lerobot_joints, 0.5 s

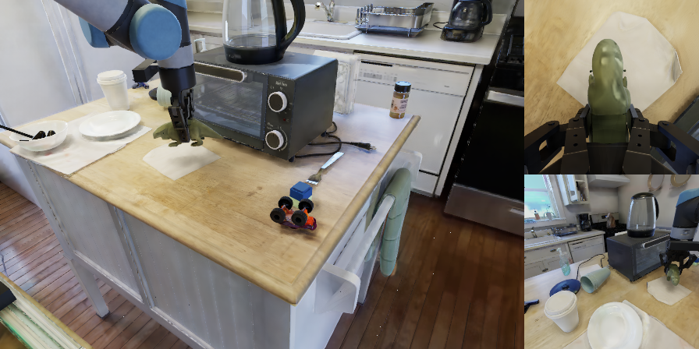R joints -198 -77 119 -132 -90 -138, 505 -28 82, 0 0 -100, 87 50 -1, 38. Camera 2 -557 419, 70 45 -55, 53 -85 -2
{"j1.pos": -198.3, "j2.pos": -76.6, "j3.pos": 118.7, "j4.pos": -131.7, "j5.pos": -90.2, "j6.pos": -138.3, "grip.pos": 45}

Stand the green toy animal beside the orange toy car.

{"j1.pos": -223.7, "j2.pos": -80.7, "j3.pos": 123.9, "j4.pos": -133.0, "j5.pos": -90.2, "j6.pos": -121.2, "grip.pos": 0}
